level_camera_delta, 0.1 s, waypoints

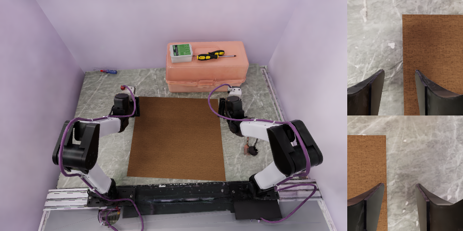R 253 818 485, 8 56 83, 100 -3 -8, 46. L -232 826 504, 4 59 81, 100 1 -5, 46. Camera 875, -2 88 48, 100 2 0

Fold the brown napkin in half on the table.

R484499507497498503500 L508495512500500499499
